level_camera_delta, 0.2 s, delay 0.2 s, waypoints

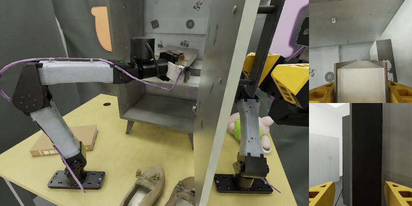R 161 62 236, -90 -40 -18, -20 -1 98, 49. L 100 157 624, 79 4 61, -8 100 4, 43. Camera 561, 0 46 89, 100 0 0

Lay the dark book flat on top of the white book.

R500500500499500499501 L500497500500500499457
